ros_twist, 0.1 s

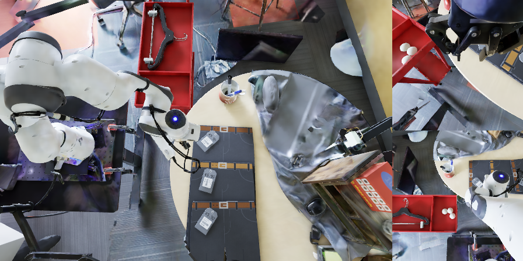R 483 29 69, -2 1 -100, 58 -82 -2, 55. Camera 559 -212 1197, 0 24 -97, 100 0 0

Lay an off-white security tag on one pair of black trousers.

twist: {linear: {x: -0.083, y: 0.257, z: -0.035}, angular: {x: -0.01, y: 0.04, z: 0.82}}
gripper: {position: 0.054}
